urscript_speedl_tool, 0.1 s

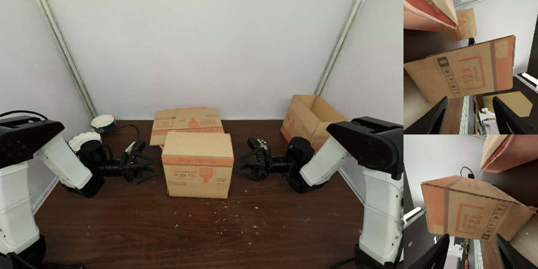R 131 468 406, -100 1 -2, 1 98 22, 74. L -164 470 399, 100 0 2, 1 -98 -22, 74. Camera 582, 0 64 77, 100 0 0

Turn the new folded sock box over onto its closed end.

speedl(in_tool([0.000, 0.000, 0.000, 0.00, 0.00, 0.00]), a=5) # right
rq_move(53) # right
speedl(in_tool([0.021, -0.004, 0.020, 0.01, 0.03, 0.04]), a=5) # left
rq_move(53) # left
